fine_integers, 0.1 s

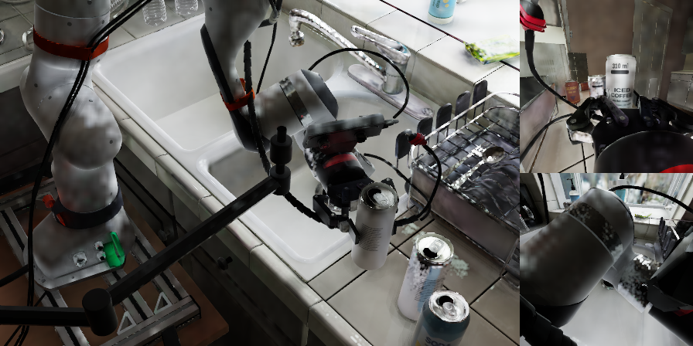R 293 -456 121, -34 -94 8, -94 34 -6, 56. Camera -201 -838 832, 42 58 -70, 81 -58 0
29323,-45581,12127,8657,-13171,10183,5633

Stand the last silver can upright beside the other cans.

28420,-46437,9059,8831,-12274,10189,5638
